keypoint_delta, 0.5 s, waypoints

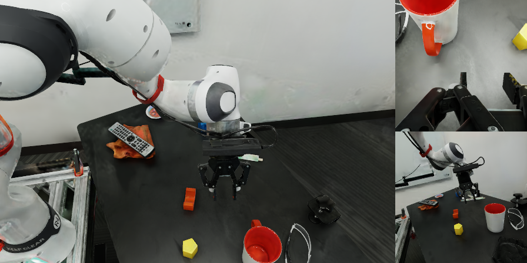R 74 679 380, 4 81 -58, -100 2 -4, 49. Camera 784, 0 74 67, 100 0 0

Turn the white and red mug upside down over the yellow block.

R586566497497461454488457457
